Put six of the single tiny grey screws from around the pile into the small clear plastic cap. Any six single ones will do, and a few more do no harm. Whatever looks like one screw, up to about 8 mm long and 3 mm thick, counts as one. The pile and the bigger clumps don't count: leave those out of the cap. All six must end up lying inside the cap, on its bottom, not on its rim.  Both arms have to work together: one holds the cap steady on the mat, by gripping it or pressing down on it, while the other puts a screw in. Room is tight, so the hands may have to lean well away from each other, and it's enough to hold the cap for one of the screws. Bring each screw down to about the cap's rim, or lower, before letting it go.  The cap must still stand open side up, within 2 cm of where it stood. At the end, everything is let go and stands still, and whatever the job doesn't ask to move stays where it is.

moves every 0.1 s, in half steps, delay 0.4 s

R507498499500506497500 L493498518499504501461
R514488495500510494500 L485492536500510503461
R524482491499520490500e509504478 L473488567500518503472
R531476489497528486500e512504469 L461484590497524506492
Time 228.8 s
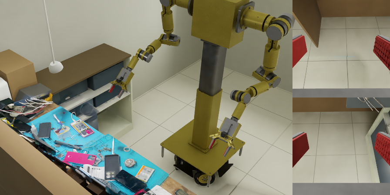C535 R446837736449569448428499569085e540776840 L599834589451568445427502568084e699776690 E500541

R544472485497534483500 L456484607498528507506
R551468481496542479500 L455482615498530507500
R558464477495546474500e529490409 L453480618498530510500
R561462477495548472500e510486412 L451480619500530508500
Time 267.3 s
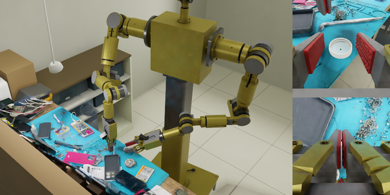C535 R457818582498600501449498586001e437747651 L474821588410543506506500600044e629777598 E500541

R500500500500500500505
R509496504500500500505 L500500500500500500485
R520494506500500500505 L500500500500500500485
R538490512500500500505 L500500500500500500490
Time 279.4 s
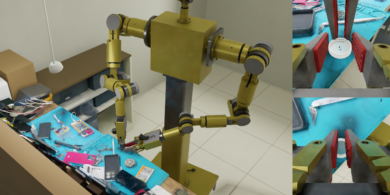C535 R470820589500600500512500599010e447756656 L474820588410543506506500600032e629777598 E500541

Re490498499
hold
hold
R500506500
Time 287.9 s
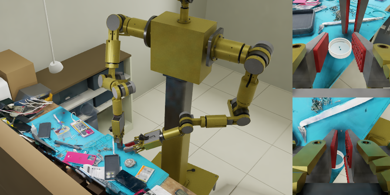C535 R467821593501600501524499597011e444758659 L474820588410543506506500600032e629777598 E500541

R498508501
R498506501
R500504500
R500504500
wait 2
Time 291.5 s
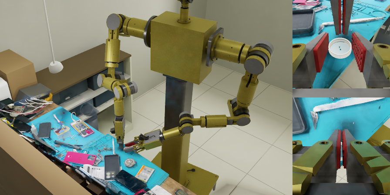C535 R469820588500600501507499600002e444754655 L474820588410543506506500600032e629777598 E500541

R483500529502532499510
R488512522502522499507
R493522511500512500500
R497512507
hold
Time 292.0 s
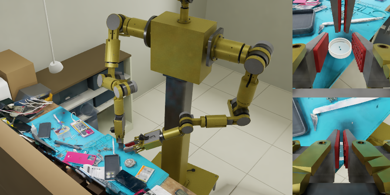C535 R468819591500600501519499598010e444755657 L474820588410543506506500600032e629777598 E500541

hold
hold
R499504503
R496508505
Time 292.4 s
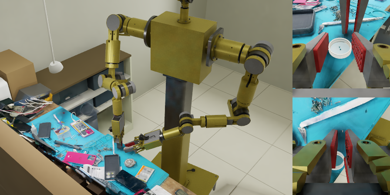C535 R467822593500600501524499597011e444758659 L474820588410543506506500600032e629777598 E500541

R498508504
R501506502
R500504500
R500504500
hold
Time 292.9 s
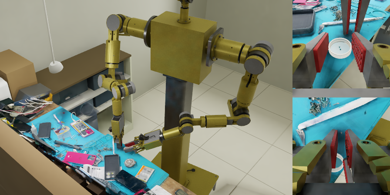C535 R466823593500600501524499597011e443758660 L474820588410543506506500600032e629777598 E500541

hold
hold
hold
R500500500500498500495
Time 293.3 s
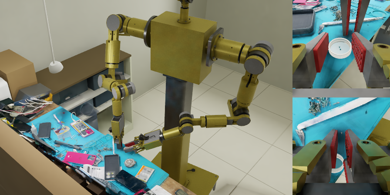C535 R466823593500600501524499597011e443758660 L474820588410543506506500600032e629777598 E500541

R500500500500500500495
hold
R500500500500500500506
R500502500500500500506
R500502500500500500505
R501500502500500500505
R500500500500500500505
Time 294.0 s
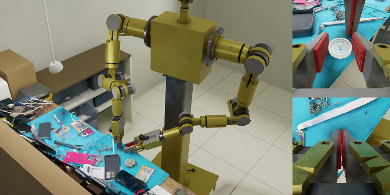C535 R466823593500600501524499597000e443758661 L474820588410543506506500600032e629777598 E500541

R500500500500500500505
R500500500500500500505
R500502500500500500505
R500502500500500500505
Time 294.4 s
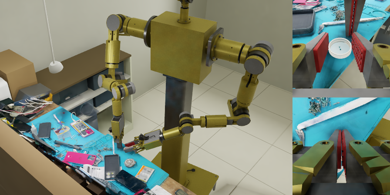C535 R466823593500600500524500597001e443758661 L474820588410543506506500600032e629777598 E500541

R500500500500500500505
R500500500500500500505
R500502500500500500505
R500500500500500500505
R500500500500500500511
R498500501502500499511
R500500500500500500509
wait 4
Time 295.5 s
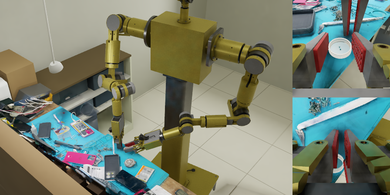C535 R466823593500600501524499597009e443758660 L474820588410543506506500600032e629777598 E500541

hold
R500496500
R499490498
R499494494
R499498491
R499498494
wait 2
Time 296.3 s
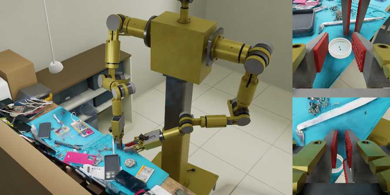C535 R466823593500600501524499597010e443758660 L474820588410543506506500600032e629777598 E500541

hold
R500502500
R499506503
R499506503
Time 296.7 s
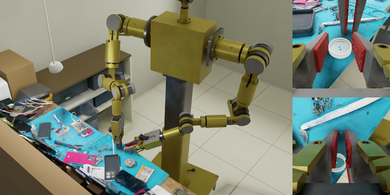C535 R466822592500600501524499597010e443758660 L474820588410543506506500600032e629777598 E500541

R500506500
R499506498
R500504500
hold
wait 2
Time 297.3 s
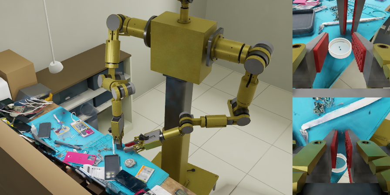C535 R466823592500600500524500597010e443758660 L474820588410543506506500600032e629777598 E500541

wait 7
R500502500500500500496
hold
hold
hold
R498500501500500500505
R498500501500500500505
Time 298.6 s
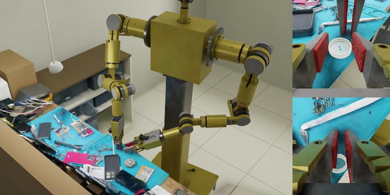C535 R466823592500600500524499597002e443758660 L474820588410543506506500600032e629777598 E500541

R502488499500498500505
R503476498502498499505
R514480484500480500505
R524490471498462501505
R532498480498478501505
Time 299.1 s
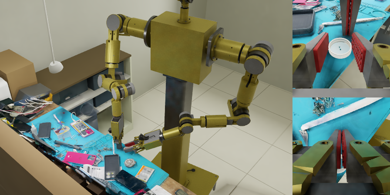C535 R466823592500600501524499597001e443757659 L474820588410543506506500600032e629777598 E500541

R538500493498496501505
R536502497499500498505
R529502498499500498505
R514502500500500500505
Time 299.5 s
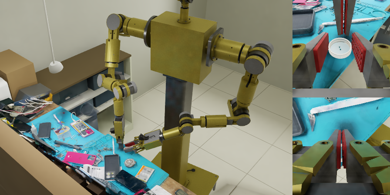C535 R470820588500600500507500600001e444755655 L474820588410543506506500600032e629777598 E500541

R504500500500500500505
R500500500500500500505
R500500500500500500505
R484498501501500502511
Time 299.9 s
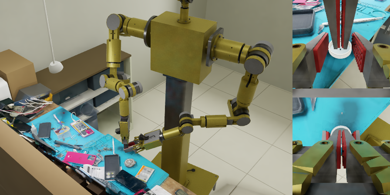C535 R476820588500600500507500600001e447754654 L474820588410543506506500600032e629777598 E500541

R471498502501500502511
R462498503501500502508
R455498504
R469506503
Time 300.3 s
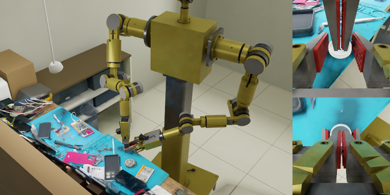C535 R476820588500600500507500600003e447754654 L474820588410543506506500600032e629777598 E500541

R482516502
R492510503
R498502501
R500502500
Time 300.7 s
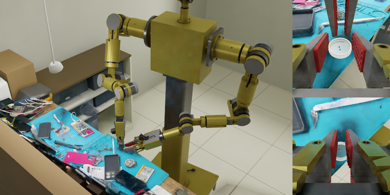C535 R469820589499600501507499600011e444754655 L474820588410543506506500600032e629777598 E500541

hold
R498502501
R494506501
R496508500
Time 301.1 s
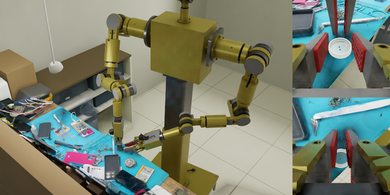C535 R467822589499600500507500600011e442754656 L474820588410543506506500600032e629777598 E500541

R498506501
R500504500
R500504500
hold
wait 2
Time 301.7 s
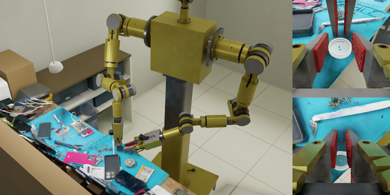C535 R466823589499600500507500600011e442755656 L474820588410543506506500600032e629777598 E500541

hold
hold
R500504500
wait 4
R500500500
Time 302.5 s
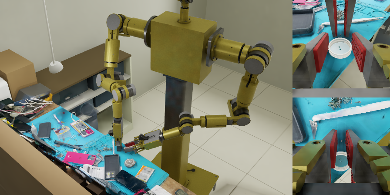C535 R466823588499600500506500600013e442755656 L474820588410543506506500600032e629777598 E500541

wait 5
R501500502503500501494
R500500500503500501494
hold
R498500501498500501505
R499500503500500500505
R498502501500502500505
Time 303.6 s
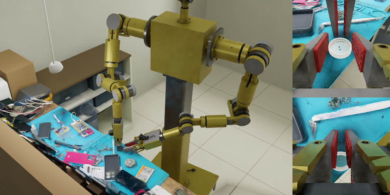C535 R466823589499600501506499600006e442754656 L474820588410543506506500600032e629777598 E500541

R502484499500502500505
R504470500500500500505
R520482497499500498505
R533496493498500497505
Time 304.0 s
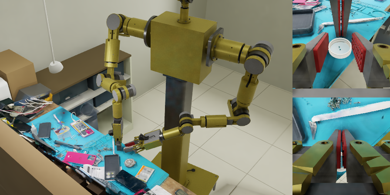C535 R466823589499600501507499600002e442754656 L474820588410543506506500600032e629777598 E500541

R535502495499500498505
R531504497499500498505
R518502498499500498505
R504500500500500500505
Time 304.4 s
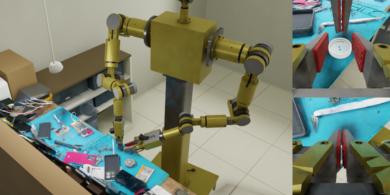C535 R469820588500600501507499600002e443754655 L474820588410543506506500600032e629777598 E500541

R500500500500500500505
R500500500500500500505
R500500500500500500505
R489500502500500500510
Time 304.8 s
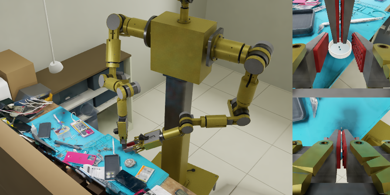C535 R474820588501600500507500600002e446754654 L474820588410543506506500600032e629777598 E500541

R478500502501500502510
R471498502501500502507
R469498503
R478508502501500502500
R489514502
R497508502
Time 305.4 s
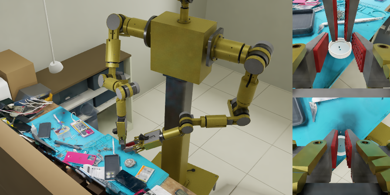C535 R470820588500600501507499600010e444754655 L474820588410543506506500600032e629777598 E500541

hold
hold
hold
R508504497
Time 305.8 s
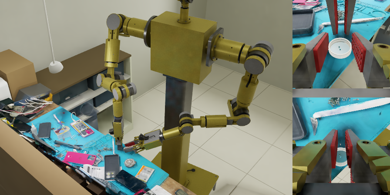C535 R467821589499600501507499600010e443754655 L474820588410543506506500600032e629777598 E500541

R514510496
R510508496
R503506501
R500504500
R500504500
hold
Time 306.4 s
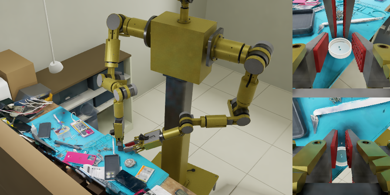C535 R468822588499600501507499600010e443754655 L474820588410543506506500600032e629777598 E500541

hold
hold
hold
hold
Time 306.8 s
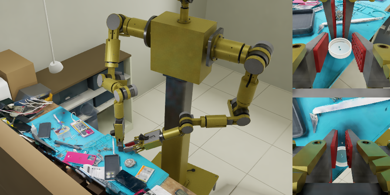C535 R469823588499600501507499600011e444754655 L474820588410543506506500600032e629777598 E500541

R500502500
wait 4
R501502502500500500495
R500502500500500500495
R500500500
R499500503500500500506
R500500500500500500506
R500500500500500500506
R500484500500500500506
R501468502500500500506
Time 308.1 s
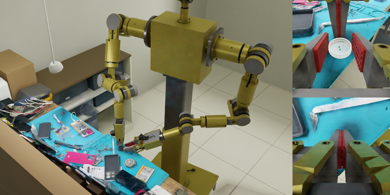C535 R469823588499600501507499600000e444754655 L474820588410543506507500600032e629777598 E500541

R509482499500500500505
R518498496499500498505
R521504499499500498505
R517504501497500499505
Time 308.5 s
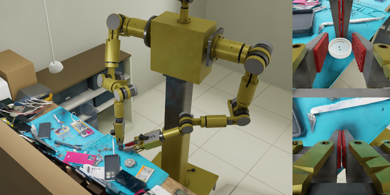C535 R469821589499600501507499600001e444754655 L474820588410543506506500600032e629777598 E500541

R510502501499500498505
R503500501500500500505
R502500499500500500505
R500500500500500500505
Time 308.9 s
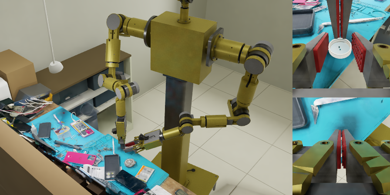C535 R472820588500600500507500600001e445754654 L474820588410543506506500600032e629777598 E500541

R499500498500500500505
R500500500500500500505
R500500500500500500505
R500502500500500500505
R486498500501500502511
R472496501501500502511
R478506499501500502508
R488514500
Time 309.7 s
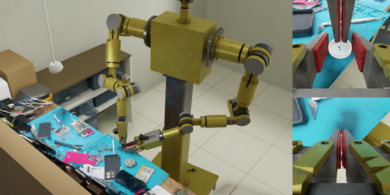C535 R473820588500600500507500600001e445754655 L474820588410543506506500600032e629777598 E500541

R496508500
hold
hold
hold
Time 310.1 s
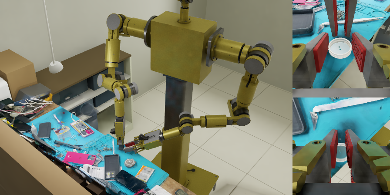C535 R469821588499600501507499600011e444754655 L474820588410543506506500600032e629777598 E500541

R499506498
R499512498
R500510500
R500506500
R500504500
R501504502
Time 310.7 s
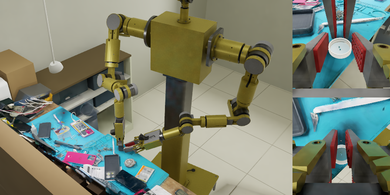C535 R469822588499600501507499600011e444754655 L474820588410543506506500600032e629777598 E500541

hold
hold
hold
hold
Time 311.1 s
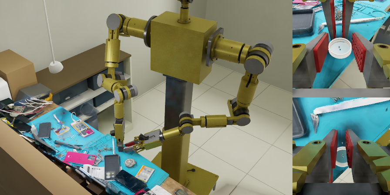C535 R468823588499600501507499600011e444754655 L474820588410543506506500600032e629777598 E500541

R500500500500500500496
hold
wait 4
R500486500
R500470500
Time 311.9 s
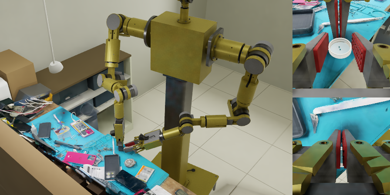C535 R468823588499600501507499600002e444754655 L474820588410543506506500600032e629777598 E500541

R511480498
R520498497
R522504501
R519504500
R510502501
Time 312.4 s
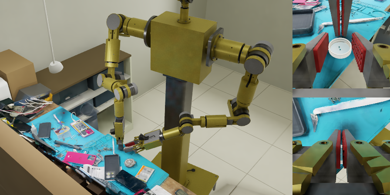C535 R469820588499600501507499600002e444754654 L474820588410543506506500600032e629777598 E500541

hold
hold
hold
R484500501500500500510
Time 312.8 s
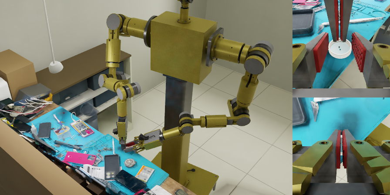C535 R473820588499600501507499600002e446754654 L474820588410543506506500600032e629777598 E500541

R471498502502500499510
R478508502502502499507
R490520499
R497516499
R499508503
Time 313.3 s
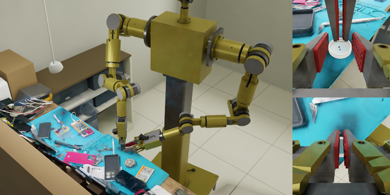C535 R470820588500600502506499600010e445754654 L474821588410543506506500600032e629777598 E500541

R500504500
R500504500
hold
hold
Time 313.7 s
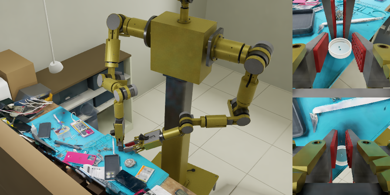C535 R469823588500600502508498600011e444754655 L474820588410543506506500600032e629777598 E500541

hold
hold
R500500500500500500496
hold
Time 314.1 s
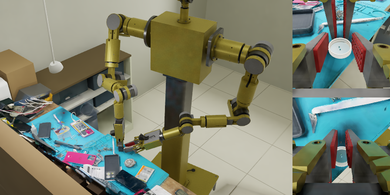C535 R469823588500600502507498600011e444754655 L474820588410543506506500600032e629777598 E500541

hold
hold
hold
hold
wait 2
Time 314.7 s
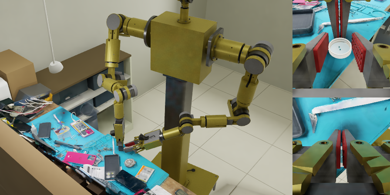C535 R469823588500600502507498600002e444754655 L474820588410543506506500600032e629777598 E500541

hold
hold
R500502500
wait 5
R500496500
R500492500
R500494500
hold
hold
hold
R500490500
R500476500
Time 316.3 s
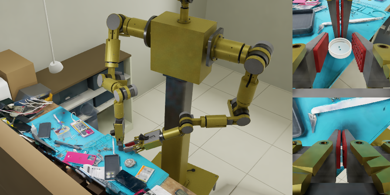C535 R469823588500600502507498600002e444754655 L474820588410543506506500600032e629777598 E500541

R511486498
R520500497
R521504499
R520504497
R511502498
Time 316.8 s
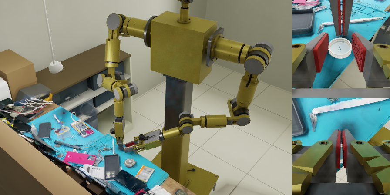C535 R469820588500600502507498600002e444754654 L474820588410543506506500600032e629777598 E500541

hold
hold
hold
R500500500500500500510
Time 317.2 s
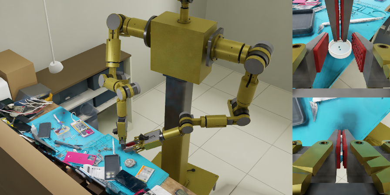C535 R472820588500600502507498600002e446753653 L474820588410543506506500600032e629777598 E500541

R501500502500500500510
R500500500500500500508
hold
hold
